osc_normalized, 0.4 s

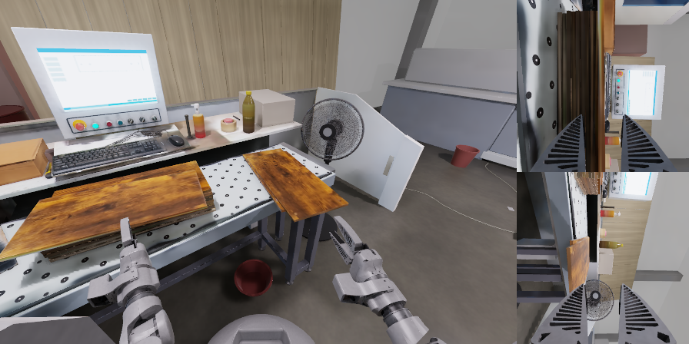R 239 -231 122, 98 19 4, -4 1 100, 59. L 237 416 122, 85 53 0, 0 0 100, 64. Base. Camera -223 23 615, 85 -1 -53, -1 -100 0

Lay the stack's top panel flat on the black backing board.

[0.000, 0.000, 0.000, 0.000, 0.000, 0.000, 0.00, 0.112, 0.061, 0.004, 0.003, -0.006, -0.001, -0.09, 0.000, 0.000, 0.000]
